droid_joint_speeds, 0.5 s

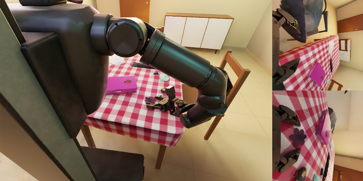R joints 4 -65 55 -73 -48 -47 23, 323 -299 4, 62 69 -37, 74 -68 -1, 86. L joints 33 7 59 -140 1 45 -78, 267 429 202, 74 -35 -57, -40 -91 4, 92. Camera -355 -292 631, 77 10 -63, 13 -99 0

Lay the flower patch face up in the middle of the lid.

[0.00, -0.01, 0.00, -0.01, 0.01, 0.01, -0.01, 0.25, 0.00, 0.00, 0.00, 0.00, 0.00, 0.00, 0.00, 0.00]
